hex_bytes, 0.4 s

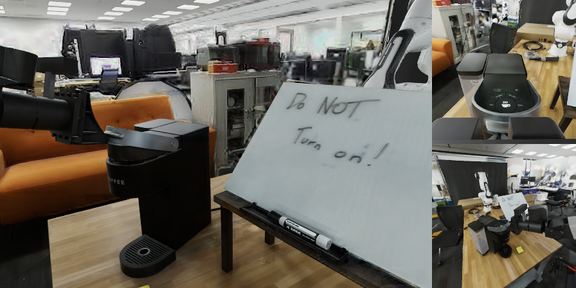R -242 163 580, 53 27 81, 84 0 -55, 4. Camera 491, 0 29 96, 100 2 0

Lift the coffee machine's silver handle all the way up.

8C17FA6517F88198152C4
